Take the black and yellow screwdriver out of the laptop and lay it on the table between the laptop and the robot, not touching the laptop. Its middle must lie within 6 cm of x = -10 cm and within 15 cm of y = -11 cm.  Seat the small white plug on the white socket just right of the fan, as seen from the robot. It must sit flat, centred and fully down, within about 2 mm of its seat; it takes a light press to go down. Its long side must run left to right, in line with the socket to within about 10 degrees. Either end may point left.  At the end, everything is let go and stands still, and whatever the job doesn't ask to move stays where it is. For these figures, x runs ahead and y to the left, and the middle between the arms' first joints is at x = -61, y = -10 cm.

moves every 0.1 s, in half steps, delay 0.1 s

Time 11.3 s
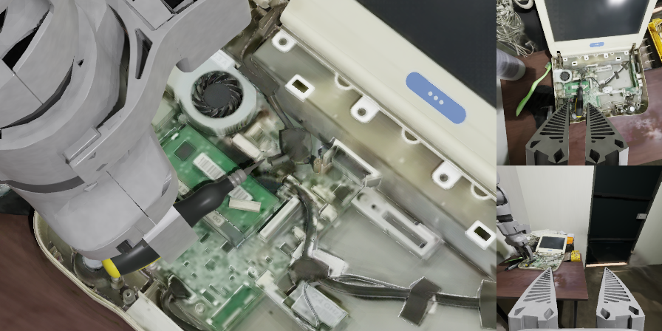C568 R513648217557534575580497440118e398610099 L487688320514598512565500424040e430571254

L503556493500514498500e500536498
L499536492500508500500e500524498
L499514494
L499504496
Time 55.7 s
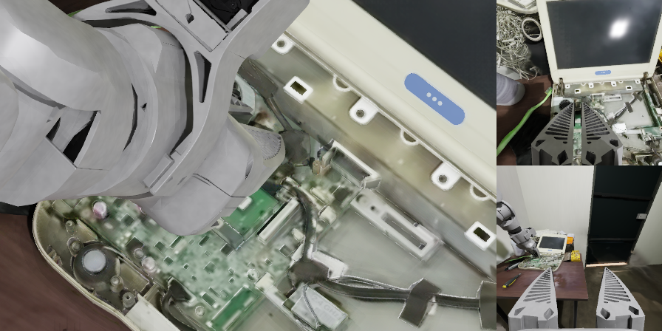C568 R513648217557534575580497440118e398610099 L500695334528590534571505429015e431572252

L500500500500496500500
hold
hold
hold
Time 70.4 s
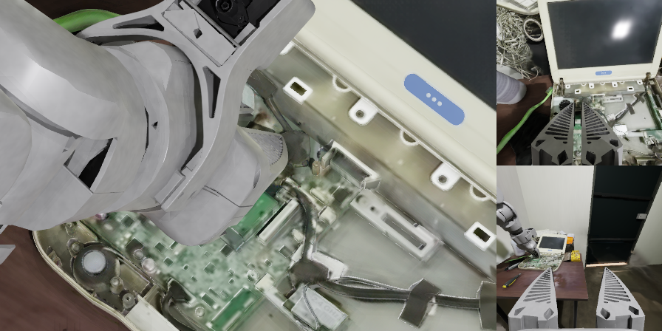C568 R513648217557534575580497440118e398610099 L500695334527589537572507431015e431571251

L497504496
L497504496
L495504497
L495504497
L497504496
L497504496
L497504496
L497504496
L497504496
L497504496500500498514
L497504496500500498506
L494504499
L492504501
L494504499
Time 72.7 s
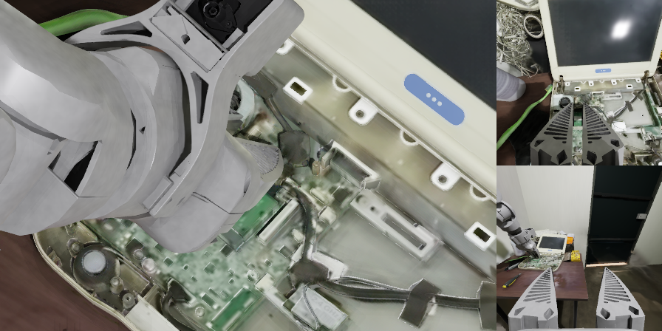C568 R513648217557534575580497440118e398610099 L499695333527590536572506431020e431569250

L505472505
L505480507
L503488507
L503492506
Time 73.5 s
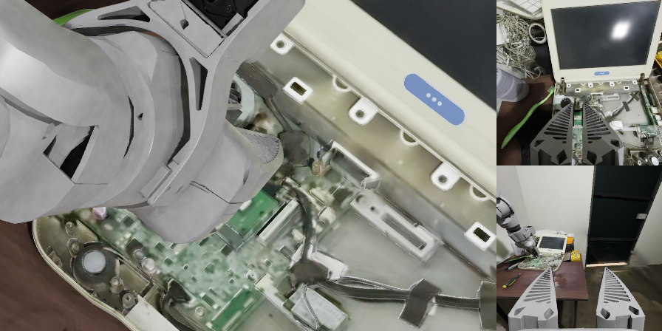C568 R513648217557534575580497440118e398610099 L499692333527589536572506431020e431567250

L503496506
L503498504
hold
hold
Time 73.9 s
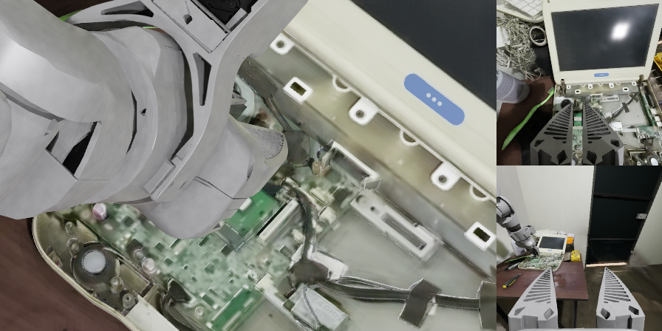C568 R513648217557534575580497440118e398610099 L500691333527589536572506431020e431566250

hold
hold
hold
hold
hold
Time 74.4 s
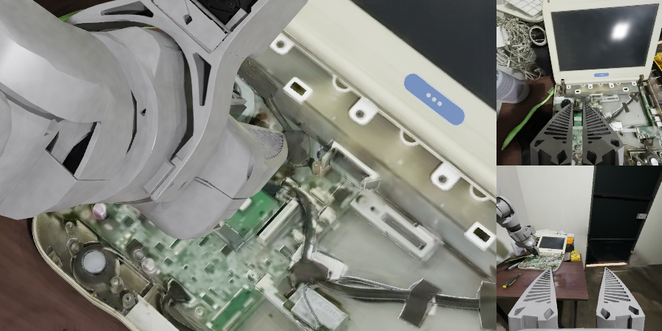C568 R513648217557534575580497440118e398610099 L500691333527589536572506431020e431567250

hold
hold
hold
hold
hold
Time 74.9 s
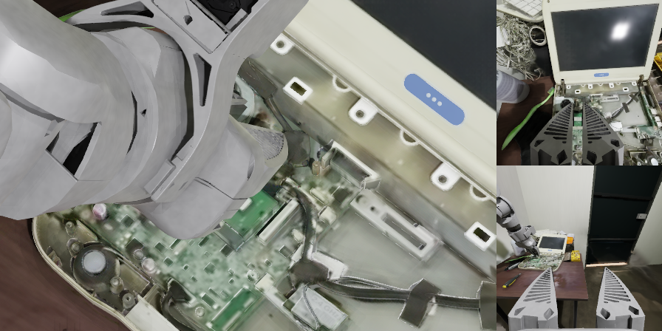C568 R513648217557534575580497440118e398610099 L500691333527589536572506431020e431567250

hold
hold
hold
hold
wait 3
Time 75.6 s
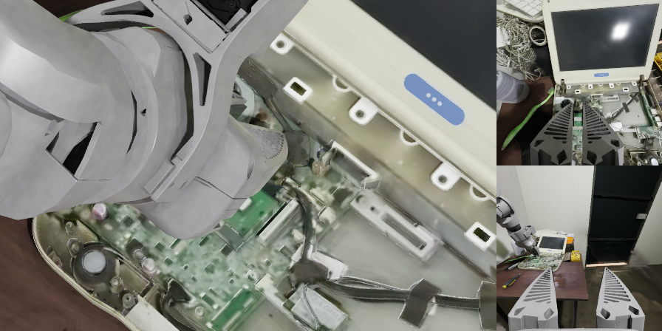C568 R513648217557534575580497440118e398610099 L500691333527589536572506431020e431567250

hold
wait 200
L498498498500506498534
L496496499499512496534
L496490501501516494517
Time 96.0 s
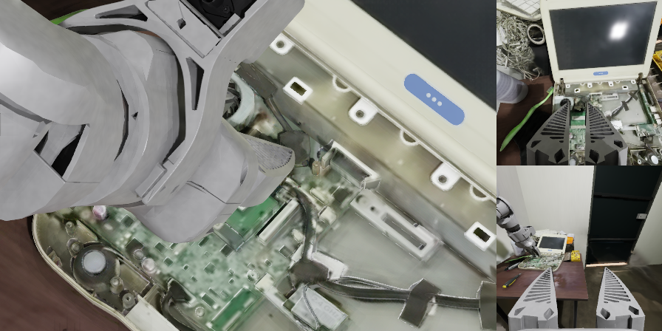C568 R513648217557534575580497440118e398610099 L500692332529589535570505429044e431566250

L496488503502516491500
L494490503504516491500
L494490503504516491500
L494490501504514489500
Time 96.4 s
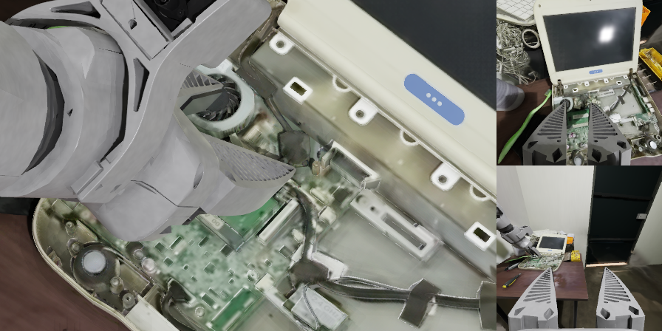C568 R513648217557534575580497440118e398610099 L499691332538587532561502421053e431561250

L494490501504512489500
L494492501503508493500
L494494501503506493500
L496494501504506491500
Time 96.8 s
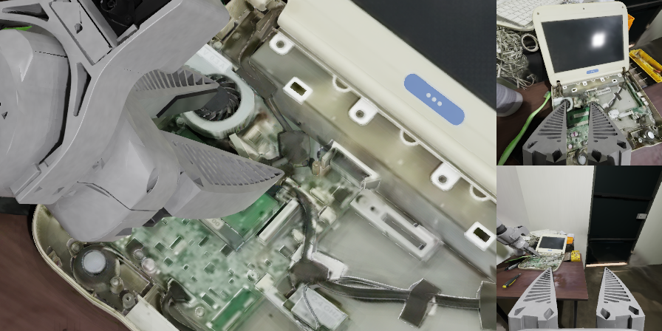C568 R513648217557534575580497440118e398610099 L498690331546584530556500417053e430559250

L496494501504506491500
L496496501504504491500
L494496501504504491500
L496496501504502491500
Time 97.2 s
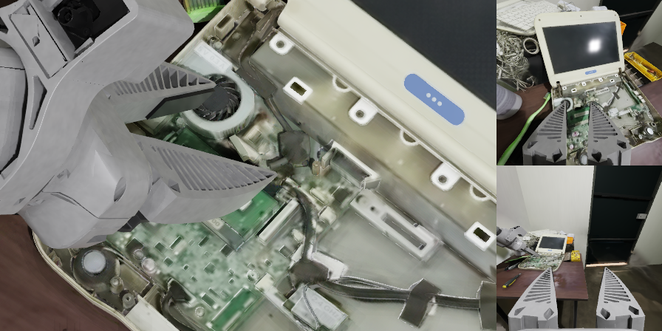C568 R513648217557534575580497440118e398610099 L497689331552580531552499415053e430558250

L496496501504500491500
L496500499502500491500
L497502494502502491500
L495502497504502491500
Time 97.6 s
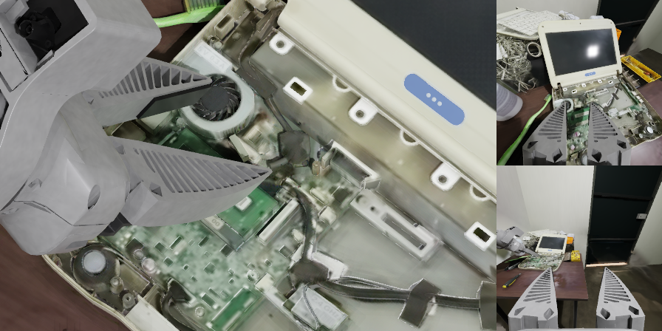C568 R513648217557534575580497440118e398610099 L497689331557575532551498414053e430559250

L494500499502500491500
L494502499502500491500
L494500499504500491500
L493502497504500491500
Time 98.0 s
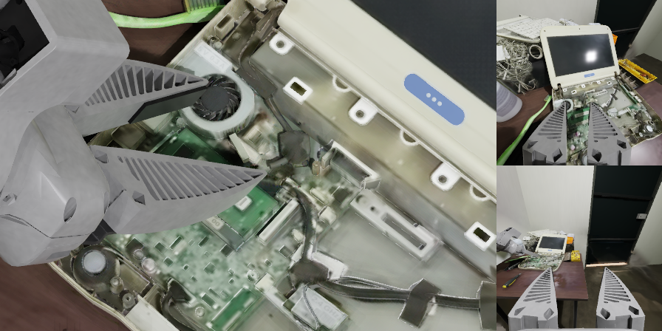C568 R513648217557534575580497440118e398610099 L496688331562571534550497414053e430560251

L495502497503500493500
L499504496
L501502496
hold
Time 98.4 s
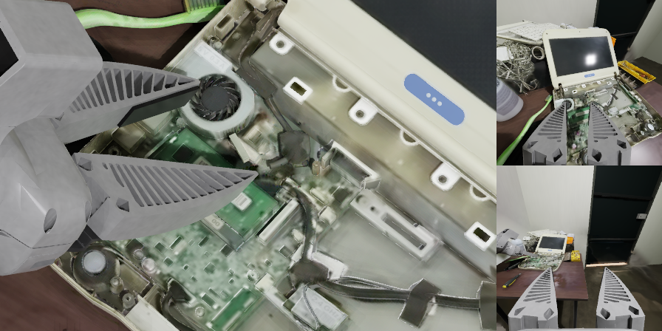C568 R513648217557534575580497440118e398610099 L495689331565568535550497413053e430562251

hold
hold
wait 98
L498502498501500494500
L495502497504500491500
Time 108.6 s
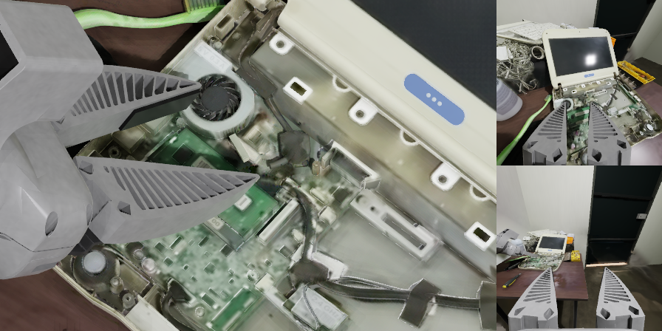C568 R513648217557534575580497440118e398610099 L495688330565567535550497413053e430562251

L491506498505498493500
L493506495503498493500
L493506495502500491500e503524495
L493506495504500491500e503528495
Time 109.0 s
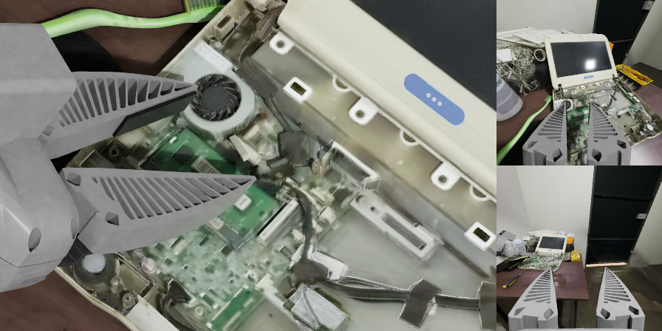C568 R513648217557534575580497440118e398610099 L495688330569562538550496414053e430565252

L493508495505500495500
L493506495503500495500
L493504497503500493500
L493506497503498493500
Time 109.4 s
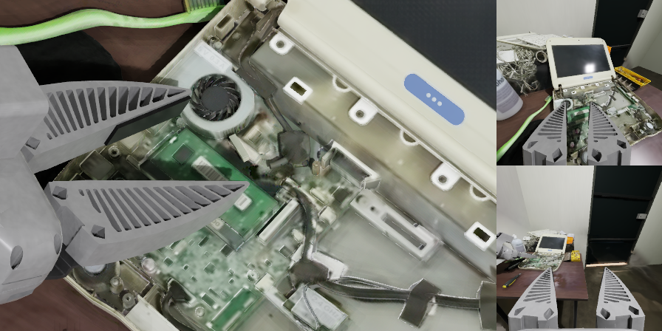C568 R513648217557534575580497440118e398610099 L494689329572558539550497413053e430569252

L493506497503498493500
L493506497
L493506497503500495500
L495504497503500493500
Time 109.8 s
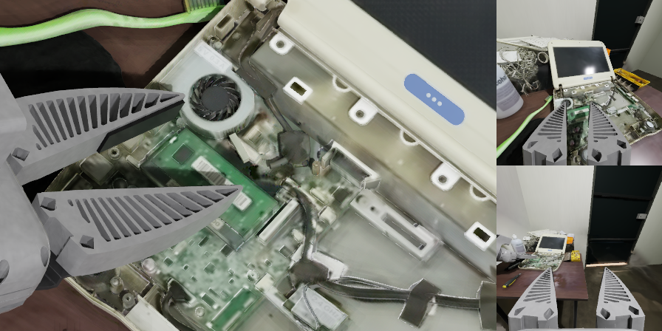C568 R513648217557534575580497440118e398610099 L493689329574553541550497413053e430572254

L493506495503498493500
L494504499503498493500
L496504499503500495500
L496504501
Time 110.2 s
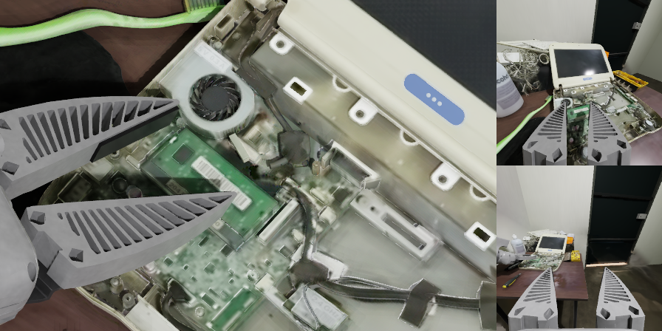C568 R513648217557534575580497440118e398610099 L492689328577549542550496413053e429576255

hold
hold
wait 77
L504500501499500504494
L507502505496500509494
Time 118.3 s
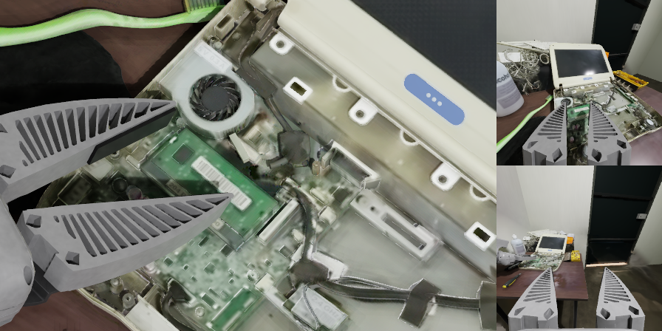C568 R513648217557534575580497440118e398610099 L492690328577548542550497414052e429577255

L511500506494502511488
L513498506496502511488
L513498506496502511488
L513500502496502511488
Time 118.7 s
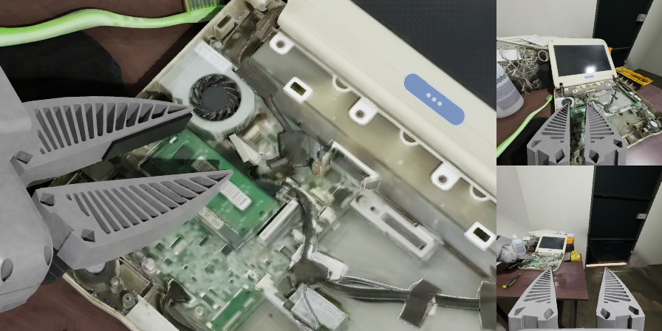C568 R513648217557534575580497440118e398610099 L493690330573554541550497414035e430573253

L509498502497502507488
L508500500497502505488
L509502502497502507491
L509500502498502509500
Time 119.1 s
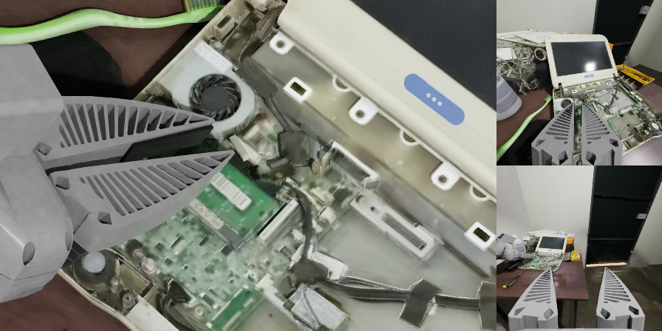C568 R513648217557534575580497440118e398610099 L495691330570560539550498413012e431570252

L507500503498500509500
L507500503497500507500
L508500499497502505500
L506500499497502505500
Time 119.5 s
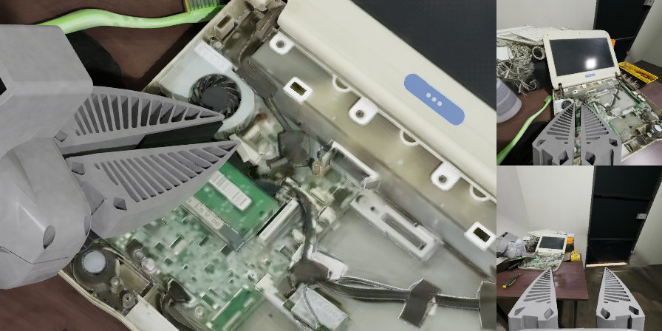C568 R513648217557534575580497440118e398610099 L496691331568563538550498413010e431568252

L504500501497500507500
L504500501499500506500
L506500499499502504500
L507502497497502505500
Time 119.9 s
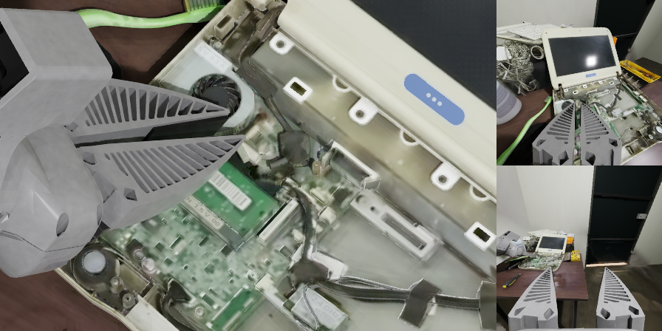C568 R513648217557534575580497440118e398610099 L497691332565566537550499413010e431566251

L506502499497502507500
L504500501499502506500
L502500502499500504500
L502500502497500505500
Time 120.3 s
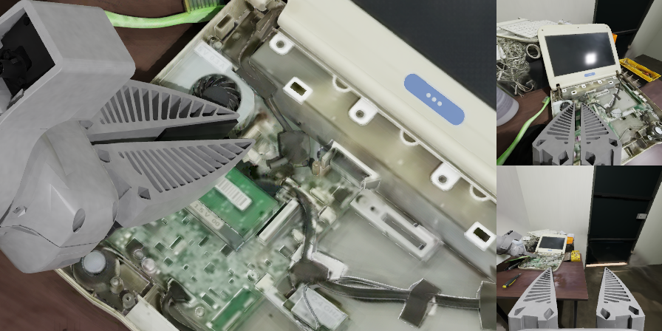C568 R513648217557534575580497440118e398610099 L498691332564569535549499413010e431565251

L504500501497502507500
L505500503499502506500
hold
hold
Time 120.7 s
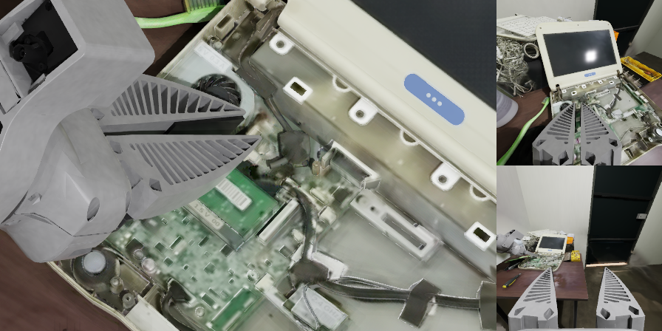C568 R513648217557534575580497440118e398610099 L499692333562571534549499413010e430564251

hold
hold
hold
hold
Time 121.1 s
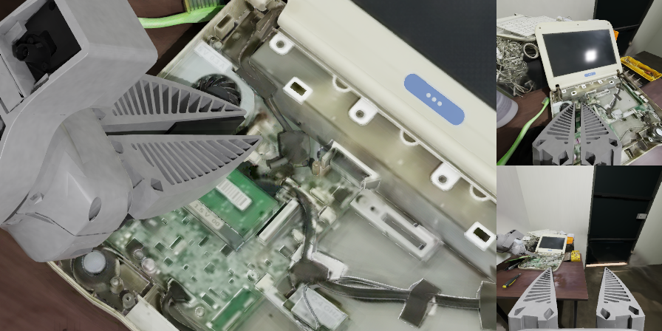C568 R513648217557534575580497440118e398610099 L499692333561571534549500413010e430564251

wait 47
L500502500
L498504500
L498504498
L498506498
L498506498
L498506500
L500506500
L500506500
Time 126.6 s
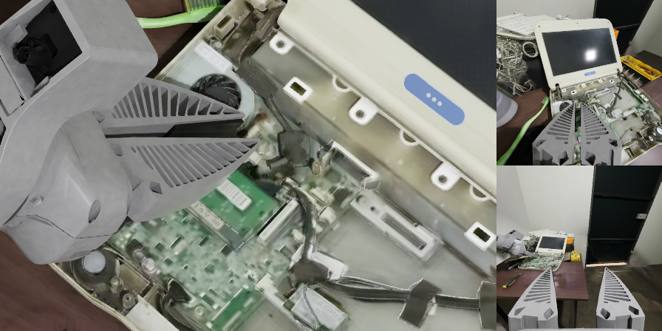C568 R513648217557534575580497440118e398610099 L498692332561572534548500413010e430565251

L500506500
hold
hold
hold
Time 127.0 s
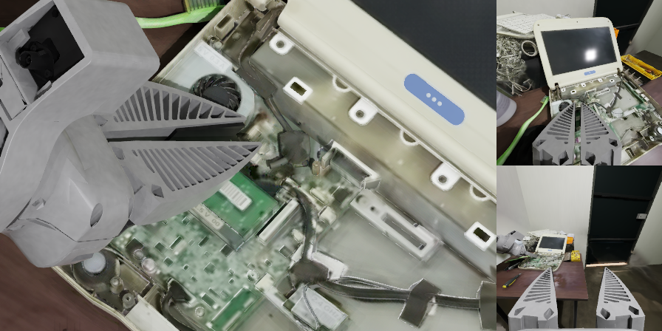C568 R513648217557534575580497440118e398610099 L498693332561572534548500413010e431565251

hold
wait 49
L500502502
hold
L500502502
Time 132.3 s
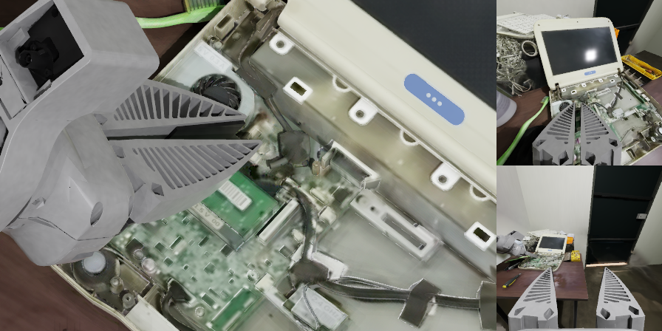C568 R513648217557534575580497440118e398610099 L499693333561571534548500413010e430566252

hold
hold
hold
hold
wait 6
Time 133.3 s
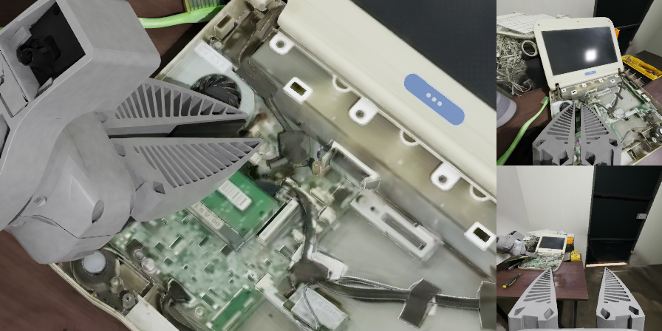C568 R513648217557534575580497440118e398610099 L499693333561571534548500412010e430566252

hold
hold
hold
hold
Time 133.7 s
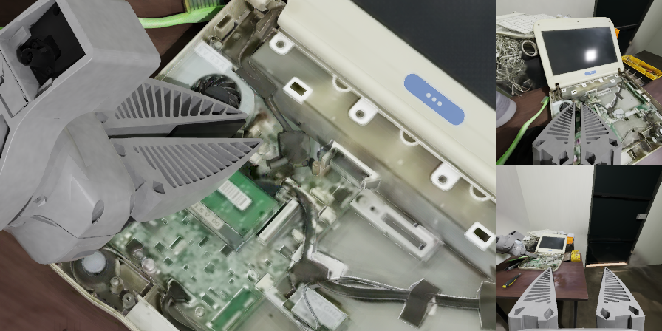C568 R513648217557534575580497440118e398610099 L499693333561571534548500412010e430566252

hold
hold
hold
hold
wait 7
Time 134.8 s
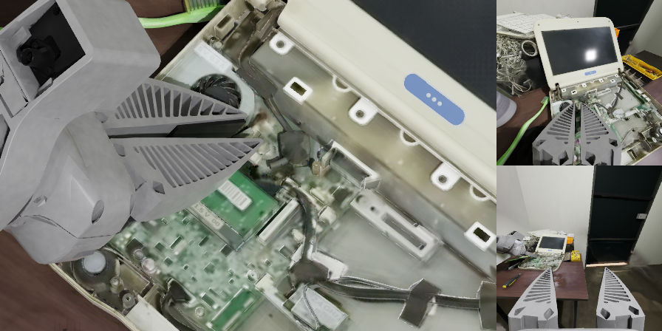C568 R513648217557534575580497440118e398610099 L499693333561571534548500412010e430566252

hold
hold
hold
hold
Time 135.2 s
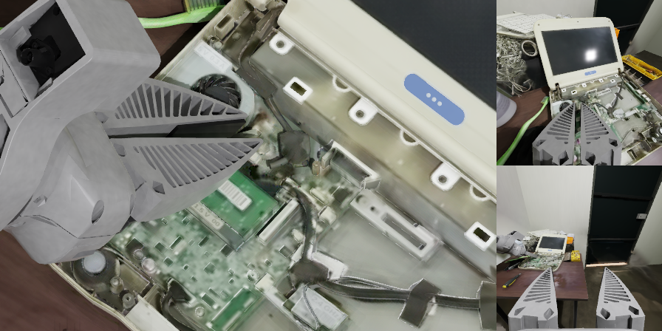C568 R513648217557534575580497440118e398610099 L499693333561571534548500412010e430566252

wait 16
L500498498
hold
L500496498
L500494498
L500492498
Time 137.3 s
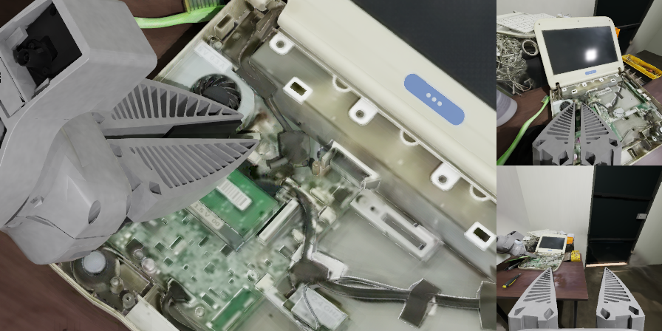C568 R513648217557534575580497440118e398610099 L498693333561572534549500413010e430566252

L502492498
L504490497
L503488495
L503486493
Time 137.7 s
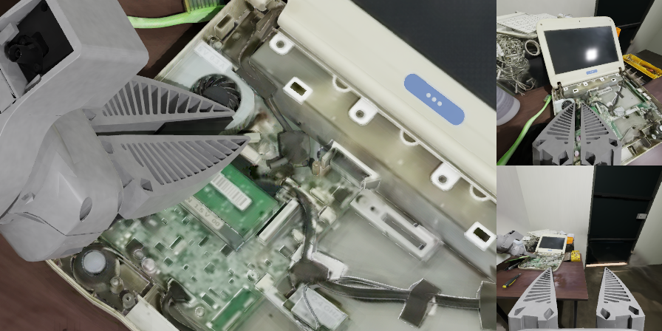C568 R513648217557534575580497440118e398610099 L497693333560572534549500413010e430565252

L505486495
L505486495
L505490495
L505492495
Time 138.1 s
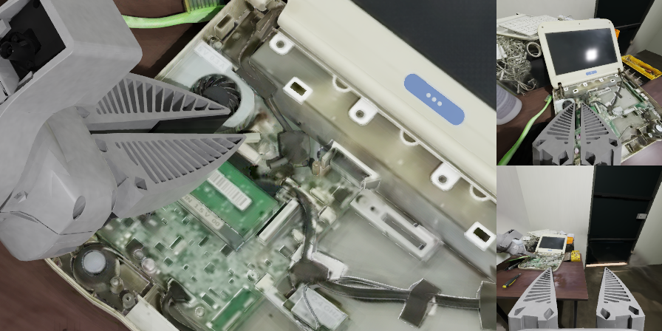C568 R513648217557534575580497440118e398610099 L496691333560572534549500413010e430563251

L507494497
L507494497
L507496497
L505496495
L506496497
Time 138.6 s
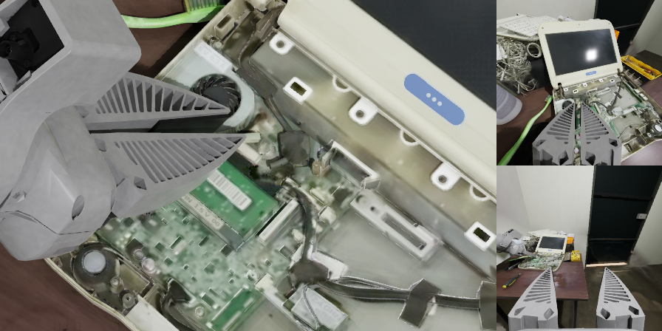C568 R513648217557534575580497440118e398610099 L496691332561572534549500413010e430563251

hold
hold
hold
L502500500500500500526
L500500500500500500526
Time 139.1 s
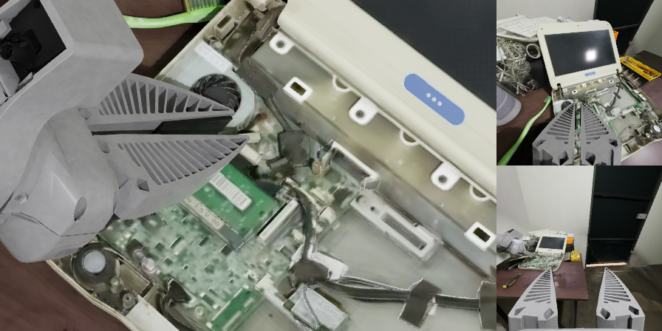C568 R513648217557534575580497440118e398610099 L497690332561572534549500413016e430563251

L500500500500500500514
hold
hold
hold
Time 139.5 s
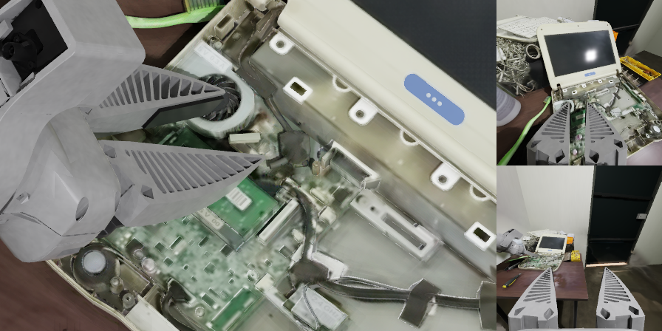C568 R513648217557534575580497440118e398610099 L497690332561572534549500413036e430563251

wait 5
L500500500498504500500
L500500502496508503500
L497502507496508503500
L498506502496510503500
L496508501495512505500e500520502
